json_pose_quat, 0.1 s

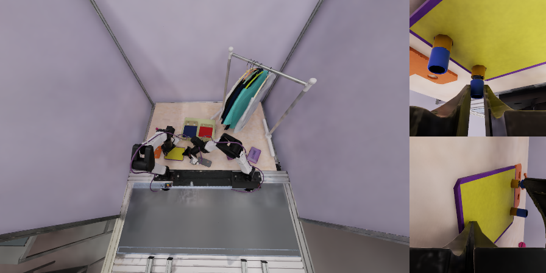R 171 190 19, -41 80 -43, 11 52 85, 0. L 172 331 51, -10 18 -98, -65 -76 -8, 15. Camera -164 -15 962, 47 3 -88, 1 -100 -3
{"right": {"position": [0.171, 0.190, 0.019], "rotation": [0.209, 0.054, -0.845, -0.489], "gripper": 0.000}, "left": {"position": [0.172, 0.331, 0.051], "rotation": [0.069, -0.935, 0.340, 0.076], "gripper": 0.015}}

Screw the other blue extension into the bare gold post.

{"right": {"position": [0.170, 0.186, 0.012], "rotation": [0.212, 0.045, -0.853, -0.475]}, "left": {"position": [0.169, 0.324, 0.047], "rotation": [0.076, -0.793, 0.600, 0.072], "gripper": 0.000}}
